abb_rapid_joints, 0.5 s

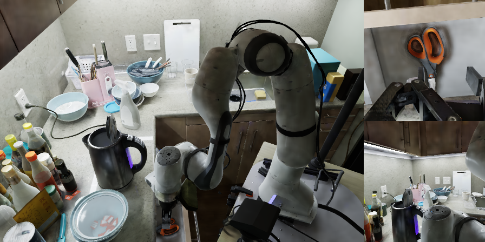R joints -1 21 36 -145 -42 163 44, 334 309 134, 4 5 -100, -50 87 2, 60. Camera 51 690 984, 39 -68 -62, -87 -49 0
MoveAbsJ [-1.1,21.3,36.3,-145.2,-42.1,163.0,44.3], vmax, fine, tool0;
g_MoveTo 60.4;

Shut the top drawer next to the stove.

MoveAbsJ [-9.0,13.4,45.6,-151.0,-32.4,161.3,35.3], vmax, fine, tool0;
g_MoveTo 61.3;
